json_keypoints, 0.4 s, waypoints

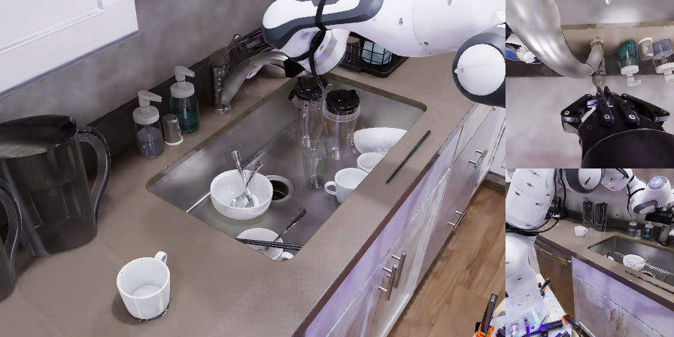R 856 -114 205, 82 10 -56, -13 99 0, 13. Camera -15 687 768, 56 -54 -62, -69 -72 0
{"arm": {"points": [757.4, -127.0, 271.9, 858.3, -131.0, 204.9, 854.2, -97.9, 204.9]}}

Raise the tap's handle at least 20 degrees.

{"arm": {"points": [783.5, -124.2, 279.7, 887.0, -129.1, 217.0, 883.1, -95.7, 217.0]}}
